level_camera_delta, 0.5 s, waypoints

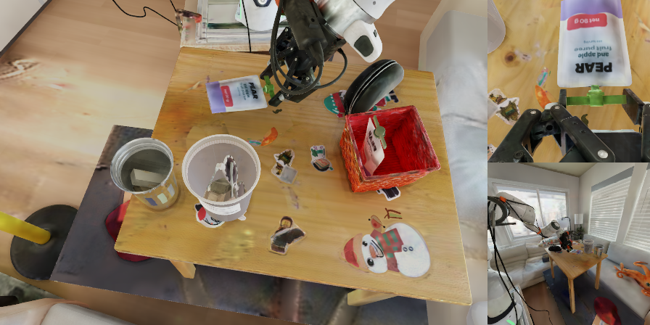R 47 483 413, -58 80 -14, -23 0 97, 65. Camera 557, -1 89 46, 100 1 0

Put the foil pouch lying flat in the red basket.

R505470505501499497459
